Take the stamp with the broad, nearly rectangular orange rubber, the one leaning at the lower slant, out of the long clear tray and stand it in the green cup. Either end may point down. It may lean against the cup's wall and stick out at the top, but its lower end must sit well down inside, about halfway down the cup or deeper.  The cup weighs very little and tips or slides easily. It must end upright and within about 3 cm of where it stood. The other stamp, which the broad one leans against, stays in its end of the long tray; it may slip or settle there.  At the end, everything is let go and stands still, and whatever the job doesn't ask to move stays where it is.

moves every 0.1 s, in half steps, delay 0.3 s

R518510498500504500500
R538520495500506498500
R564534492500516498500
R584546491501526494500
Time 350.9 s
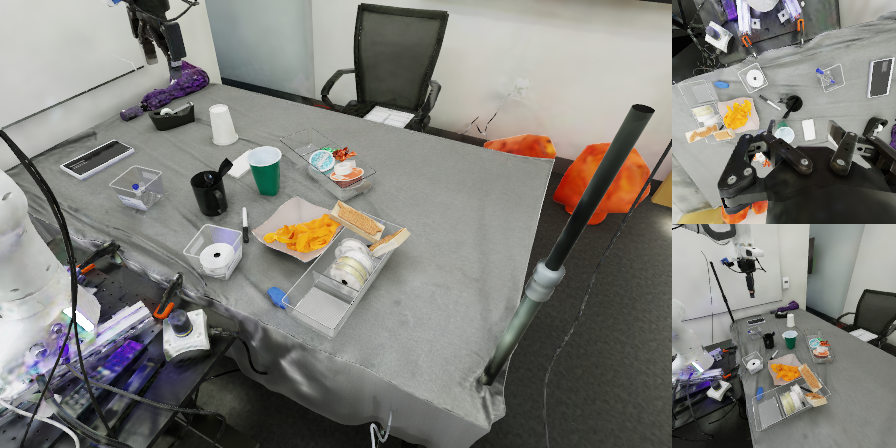C543 R415579445493600500427495568084e359501341

R588548490501530494500
R590550490500532492500
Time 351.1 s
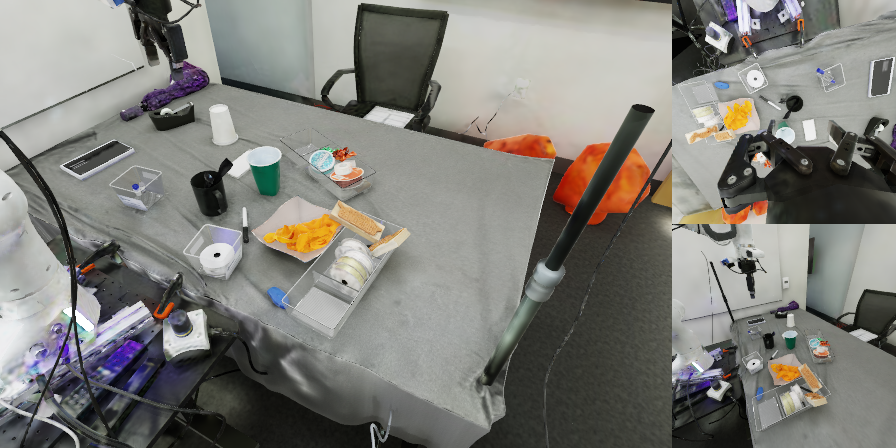C543 R416580444493600500428495569084e360501342

R588548490500534492500
R592548489500534492500
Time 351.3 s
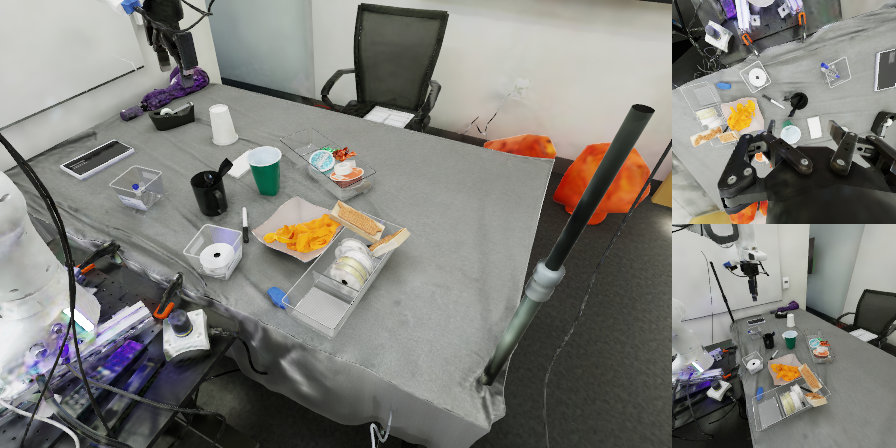C543 R422584444493600501432495573084e361500344

R570536492500526492500
R572538492500528492500
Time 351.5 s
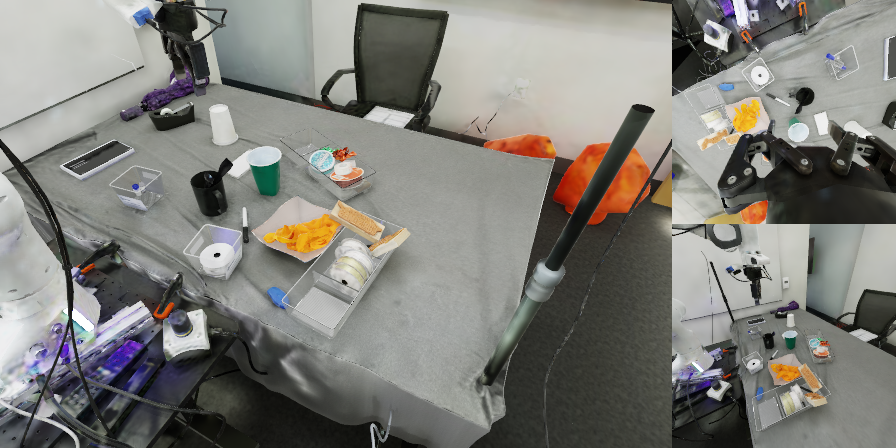C543 R428587443494600501438496578084e362500346

R574540493500530492500
R584546491500534492500
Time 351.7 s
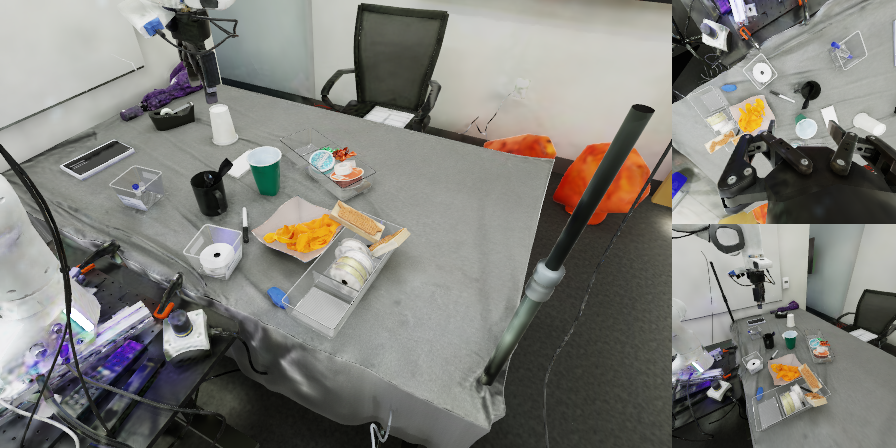C543 R434591442496600501444496583084e364499348

R570536490499526494500
R572540490498526492500
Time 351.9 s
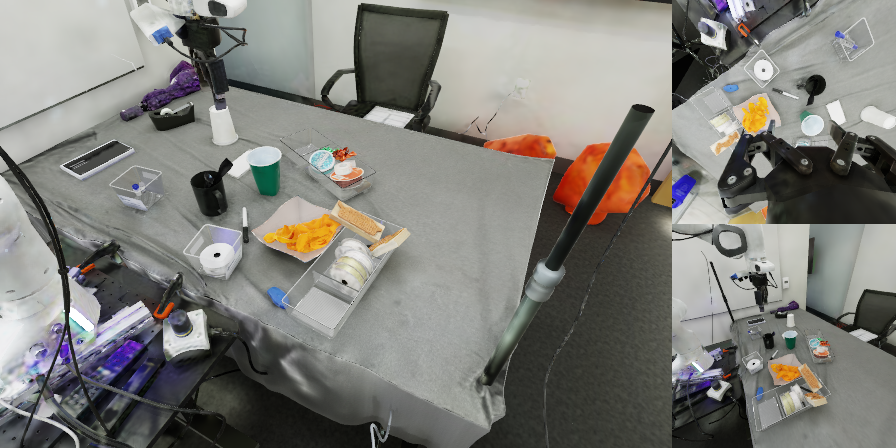C543 R438594442497600502449497586084e365499350

R578540492498530492500
R588544492500534490500
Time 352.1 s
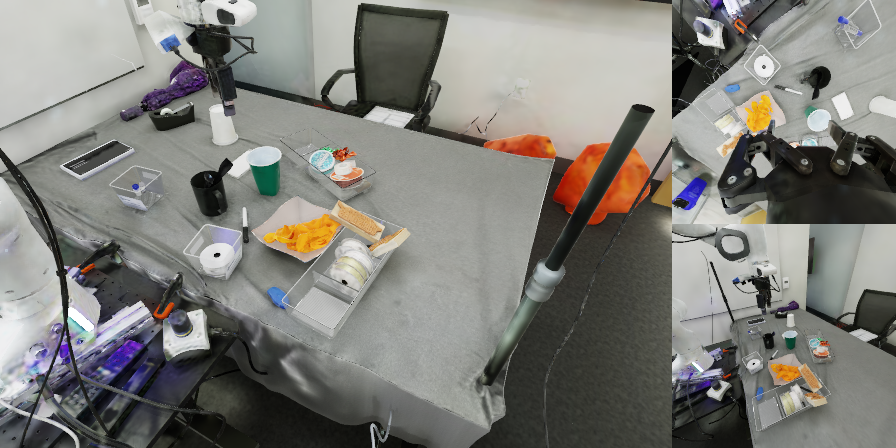C543 R443597441498600502456497590084e367499353

R573534496500526492500
R577536495498526492500
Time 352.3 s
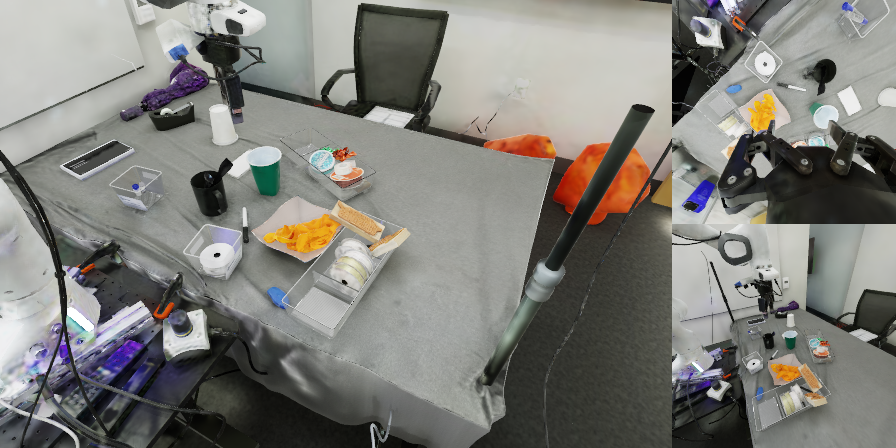C543 R448600440499600502461498592084e369499355

R581538496498530492500
R591544496498534492500
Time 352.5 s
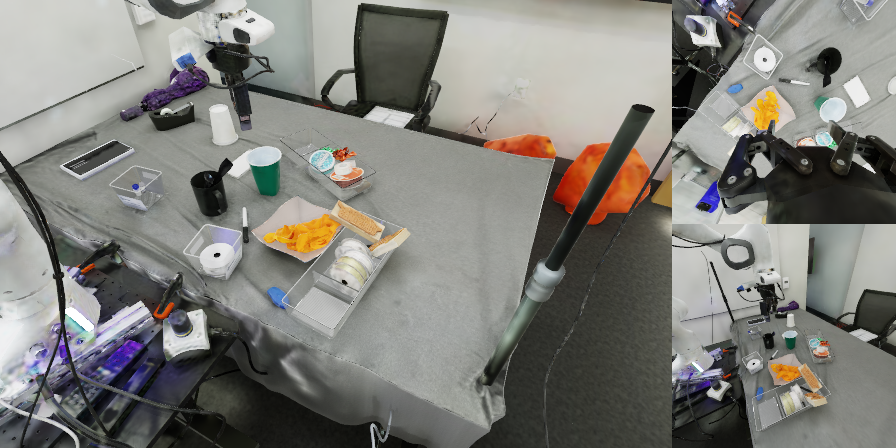C543 R453604439501600502469499595084e371499357

R577534497499526494500
R579540496499526494500
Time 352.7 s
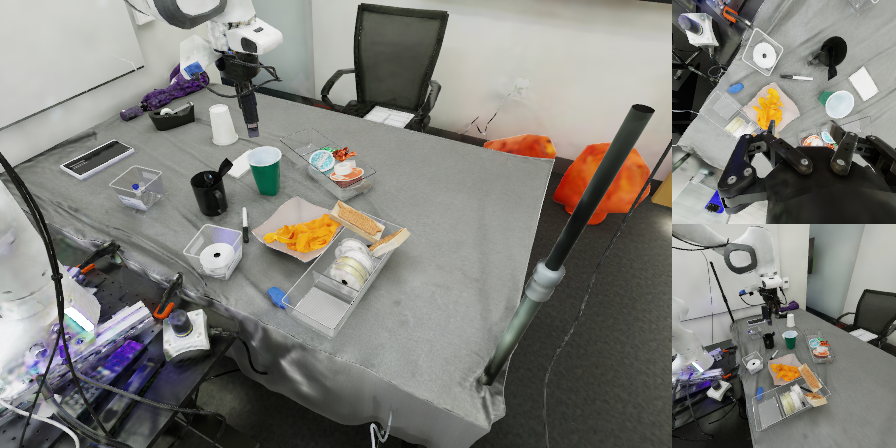C543 R457607438502600502474499597084e373499359

R584542497500530492500
R591548496500534490500
